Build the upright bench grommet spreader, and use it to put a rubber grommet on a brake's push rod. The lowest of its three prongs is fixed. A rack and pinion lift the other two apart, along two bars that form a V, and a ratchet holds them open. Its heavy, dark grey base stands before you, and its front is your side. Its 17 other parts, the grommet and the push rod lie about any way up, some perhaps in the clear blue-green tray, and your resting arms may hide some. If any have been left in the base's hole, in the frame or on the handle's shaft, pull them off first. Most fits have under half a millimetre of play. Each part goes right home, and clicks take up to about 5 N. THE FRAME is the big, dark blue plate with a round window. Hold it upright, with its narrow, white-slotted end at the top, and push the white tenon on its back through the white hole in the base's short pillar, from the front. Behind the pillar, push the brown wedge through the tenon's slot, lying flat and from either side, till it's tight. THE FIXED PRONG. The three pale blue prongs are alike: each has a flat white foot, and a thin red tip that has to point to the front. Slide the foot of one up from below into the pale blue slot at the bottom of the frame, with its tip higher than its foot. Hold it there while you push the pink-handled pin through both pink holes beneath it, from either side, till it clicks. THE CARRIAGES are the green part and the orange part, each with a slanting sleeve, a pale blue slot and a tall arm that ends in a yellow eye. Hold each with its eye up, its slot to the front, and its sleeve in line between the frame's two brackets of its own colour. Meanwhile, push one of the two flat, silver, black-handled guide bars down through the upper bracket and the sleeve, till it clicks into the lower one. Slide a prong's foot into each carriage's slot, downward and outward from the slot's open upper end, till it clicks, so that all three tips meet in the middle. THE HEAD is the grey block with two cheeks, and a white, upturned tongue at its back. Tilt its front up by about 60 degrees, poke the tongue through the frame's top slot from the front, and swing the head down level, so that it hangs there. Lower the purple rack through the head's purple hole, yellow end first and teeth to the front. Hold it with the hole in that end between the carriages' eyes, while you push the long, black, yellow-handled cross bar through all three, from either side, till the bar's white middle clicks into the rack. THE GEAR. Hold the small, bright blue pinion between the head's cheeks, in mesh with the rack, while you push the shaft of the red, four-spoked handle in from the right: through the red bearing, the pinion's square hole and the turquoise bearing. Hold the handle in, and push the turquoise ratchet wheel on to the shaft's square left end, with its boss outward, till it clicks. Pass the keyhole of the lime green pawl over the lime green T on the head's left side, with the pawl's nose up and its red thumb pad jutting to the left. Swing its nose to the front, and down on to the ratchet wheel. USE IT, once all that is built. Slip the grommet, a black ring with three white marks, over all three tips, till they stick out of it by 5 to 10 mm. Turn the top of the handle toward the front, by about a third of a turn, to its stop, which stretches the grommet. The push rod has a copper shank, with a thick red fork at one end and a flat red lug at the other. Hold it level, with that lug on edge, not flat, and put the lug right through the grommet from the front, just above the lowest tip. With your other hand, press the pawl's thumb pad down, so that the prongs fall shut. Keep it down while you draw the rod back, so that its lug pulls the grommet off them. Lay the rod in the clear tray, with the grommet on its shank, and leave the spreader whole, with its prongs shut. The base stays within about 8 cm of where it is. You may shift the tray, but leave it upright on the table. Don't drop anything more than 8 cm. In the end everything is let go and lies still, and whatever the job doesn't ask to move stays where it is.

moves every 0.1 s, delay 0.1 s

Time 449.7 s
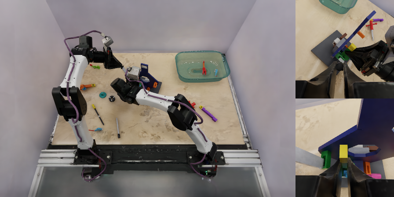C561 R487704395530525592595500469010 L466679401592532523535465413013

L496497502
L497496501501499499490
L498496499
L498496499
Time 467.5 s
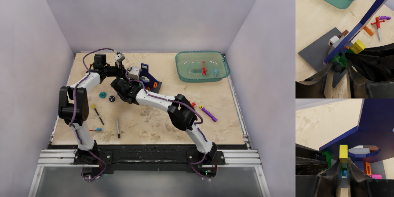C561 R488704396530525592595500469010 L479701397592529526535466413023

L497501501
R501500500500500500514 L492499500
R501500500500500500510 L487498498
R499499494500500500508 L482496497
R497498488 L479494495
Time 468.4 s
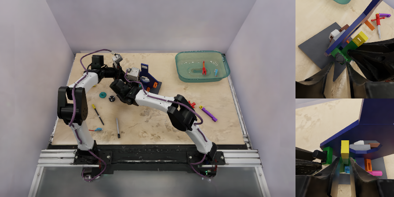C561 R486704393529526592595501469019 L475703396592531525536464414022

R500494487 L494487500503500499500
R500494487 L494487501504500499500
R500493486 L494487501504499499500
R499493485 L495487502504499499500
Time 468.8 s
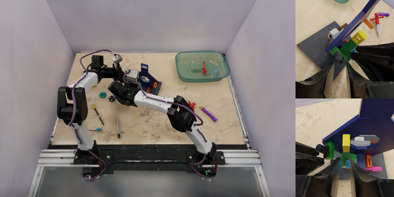C561 R485703391529526592595502469019 L475703395592531524535463414022

R501494488 L498488501504500500500
R502495491 L500492501
R503496493501501497500 L501497501
R503496495
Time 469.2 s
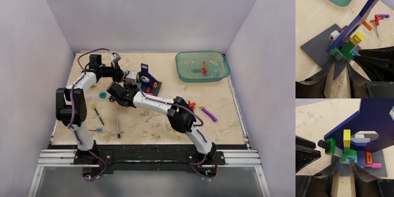C561 R484703388529526592595502470019 L474700395592530526535466413022

R503496495
R503496495
R502496495
R502497496
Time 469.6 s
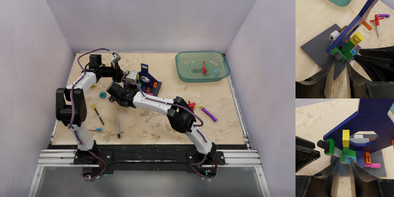C561 R484702388530525592595501469019 L474700395592530526535466413022

R502498497
R502497499
R502498500
R501498500
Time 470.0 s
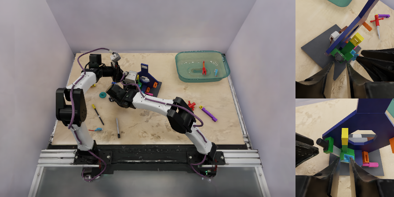C561 R485702387530525592595499469019 L474699396592529526535466413022

hold
hold
hold
R500502500
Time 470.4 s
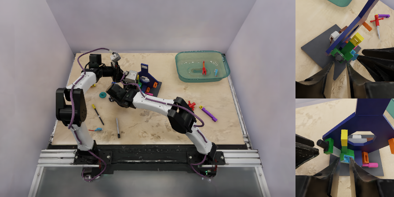C561 R485701387530525592595500469019 L474699396592529526535466413022

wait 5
L492500499
L485498497499499501500
L477505499497497506500
L471511500494495511500
L469519502493495518500
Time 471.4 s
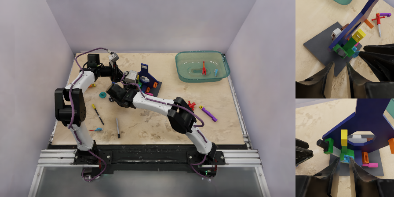C561 R485701387530525592595500469019 L470699396591532527537467413022

L469530502490495523500
L465540502489496527504
L461544500488497529500
L455540500490499530508
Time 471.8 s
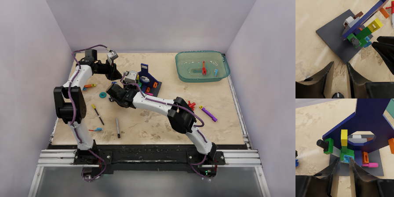C561 R485701387530525592595500469019 L462703399582549529546472416024

L452535499492501530505
L449530500494504530508
L447528499495506529505
L445526499495508529508
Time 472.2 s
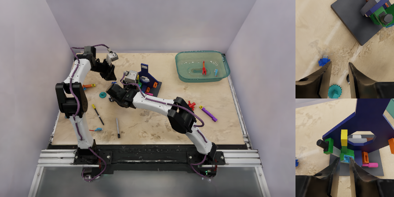C561 R485701387530525592595500469019 L450710403567570526551482416033

L444524497495509528505
L455519494495508522500
L455517492494509521500
L453516492494510521500
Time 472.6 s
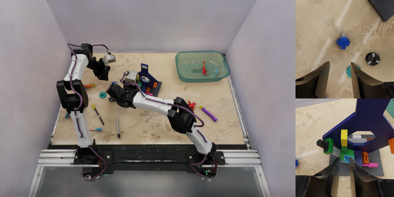C561 R485701387530525592595500469019 L437714406551583522548494412039

L462513493494508517500
L459514492493509517500
L457513490492510518500
L451512491492512520500
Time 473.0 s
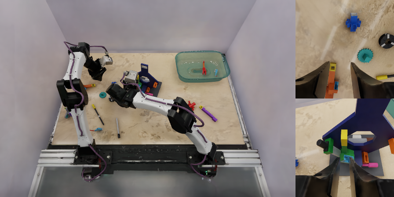C561 R485701387530525592595500469019 L426716407539590517541500409039

L448513488491513521500
L460512485491510516500
L464511484491510514500
L469509484491510513500
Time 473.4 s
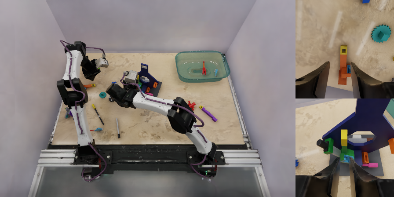C561 R485701387530525592595500469019 L414718408525596512531504405039

L470508487492510512500
L471508487492508511500
L477508487492506509500
L482511488493504507500
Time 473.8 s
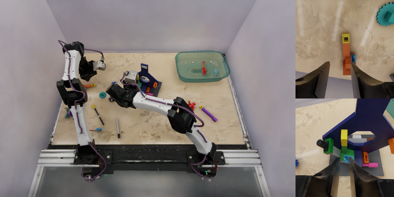C561 R485701387530525592595500469019 L407719407517598508522504402039

L487513489494503505500
L490515489494502504500
L490517489494502504500
L490517489494501504500
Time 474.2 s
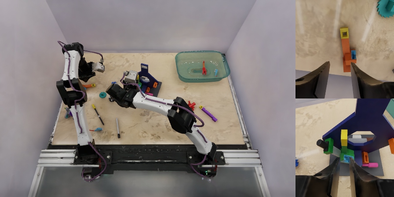C561 R485701387530525592595500469019 L404720406514599505518503402039

L489516491495501504500
L490513492496501504500
L492511492496500503500
L493509492496500502500
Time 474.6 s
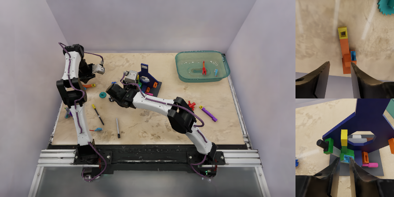C561 R485701387530525592595500469019 L403723406512599504516502401039

L494507492496499502500
L494507491496499502500
L494507491496499502500
L495506492497499502500
L496503494
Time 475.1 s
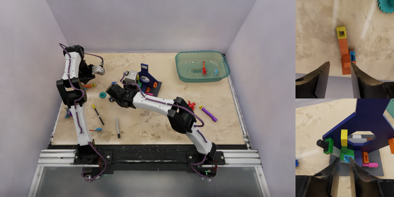C561 R485701387530525592595500469019 L402725405511599502516500401039

L498499498
L500496500
L500494501
L501494501
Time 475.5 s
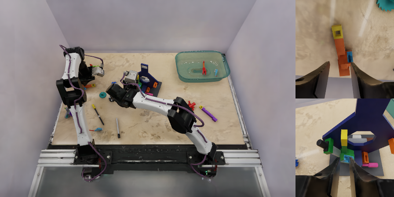C561 R485701387530525592595500469019 L401726403510600499516498401039

L501494501
L501494500
L501494500
L501494500
L501496501
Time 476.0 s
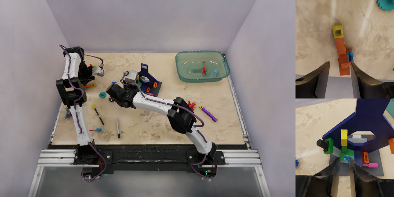C561 R485701387530525592595500469019 L401725404510600500516499401039

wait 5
L500502501
L500501501
hold
hold
hold
L500505500500498496500
L500509500501497492500
L500513500502495488500
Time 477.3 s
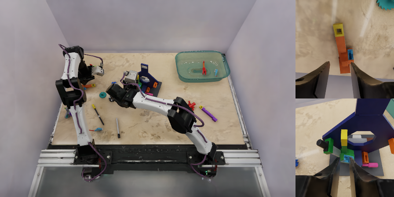C561 R485701387530525592595500469019 L401725404510599501516500401039

L499517499502493485500
L501519497502493485500
L503518497502494485500
L506516498502495486496
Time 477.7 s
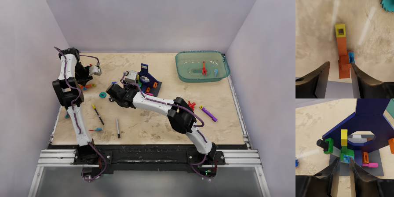C561 R485701387530525592595500469019 L399728403520598504522500402039

L507511500504495487500
L507508501503496490493
L507506500502496492500
L506501501503497494494
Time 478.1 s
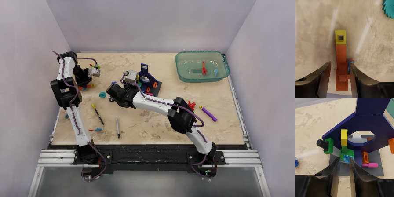C561 R485701387530525592595500469019 L400733403529596507525499403033

L506502500502497494500
L506503498501497495500
L505501499501497496500
L505503498501497496500
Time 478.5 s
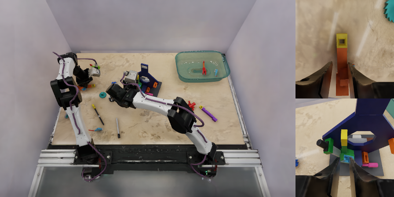C561 R485701387530525592595500469019 L401734404531595508526500403029

L506503498500498496500
L506503498500498496500
L507502499501498497500
L507504499500498497500
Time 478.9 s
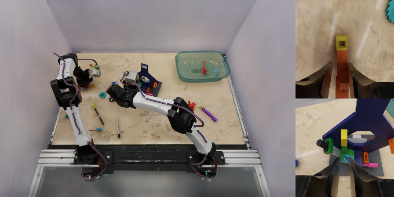C561 R485701387530525592595500469019 L401736404532595509526500404029

L508505498500498497500
L507501499500499497500
L506501498500499497500
L506500498500499497500
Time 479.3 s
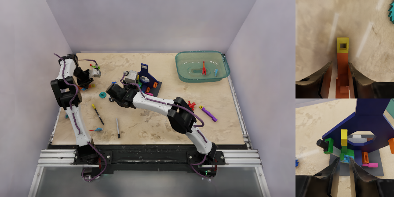C561 R485701387530525592595500469019 L401737404532594509527500404029

L506500498500499497500
L506500497500499497500
L506499497500499497500
L504498498
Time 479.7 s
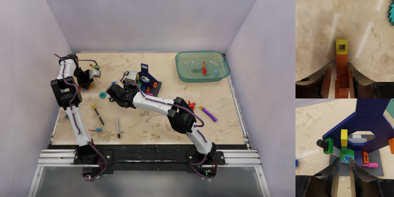C561 R485701387530525592595500469019 L402738404533594509527499404029

L503495501
L501496501
hold
hold
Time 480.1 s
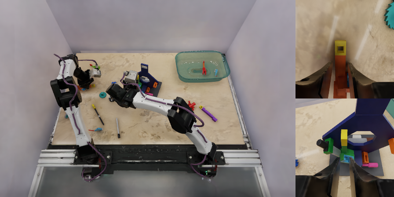C561 R485701387530525592595500469019 L403737404534593510528500404029

hold
hold
L500501500499500500471
L500501500499500500471
L500501500500500500482
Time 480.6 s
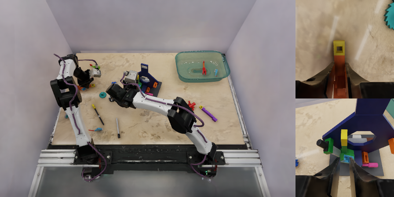C561 R485701387530525592595500469019 L403737404534593510528500404018

L499501501500500501484
L499501501500500501483
L500501500500500500483
L500495500
L500490500
L500484500
L499479501
L499481500
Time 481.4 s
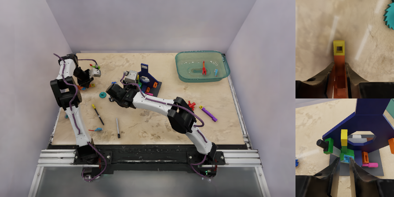C561 R485701387530525592595500469019 L403735404534593510528500404018

L500487499
L500492497
L500492498
L500492499
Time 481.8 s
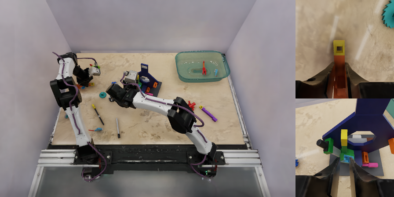C561 R485701387530525592595500469019 L403733404534593510528500404018

L500492500
L500493501
L499494501
L499496500
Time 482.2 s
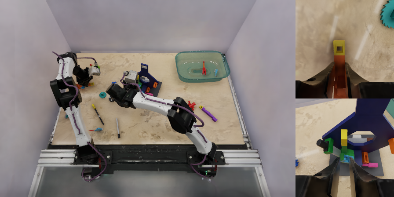C561 R485701387530525592595500469019 L403732404534593510528500404018

L500498500
L500498500
hold
hold
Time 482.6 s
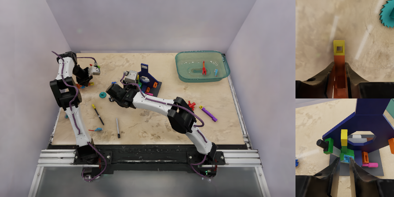C561 R485701387530525592595500469019 L403731404534593510528500404018

hold
hold
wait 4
R497499491499499501500 L501494500
R494497481497499503500 L503487500
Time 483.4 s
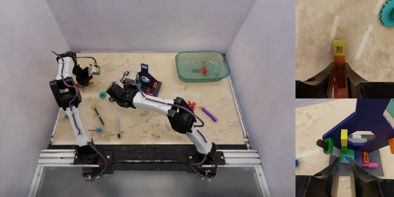C561 R485701387530525592595500469019 L403731404534593510528500404018

R492499476492497508500 L509478499500499501490
R490498473488495513500 L515470499500498501490
R492500476485495517500 L523466496500497501490
R496499478482496520500 L528463495500496501490
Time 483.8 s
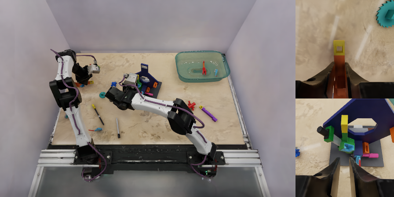C561 R483704381526533591596501471019 L404726404534593511529501404018

R497492478482497523505 L529465493500496501490
R499487478482498525505 L528467491499495501490
R500487476482499525509 L526471489499494501490
R499491476481500525506 L526474488498494501490
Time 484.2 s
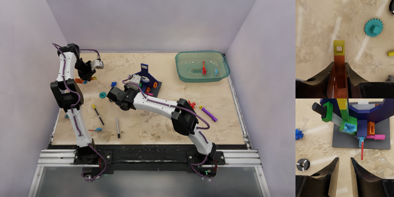C561 R481708374516553583596512474024 L413714403533593515532504405018

R498495475481500525509 L527475486498494500490
R497497474481501525506 L528478483497494500490
R495496472481502525509 L529481480496494499490
R491492472482502527506 L530484478495494499490
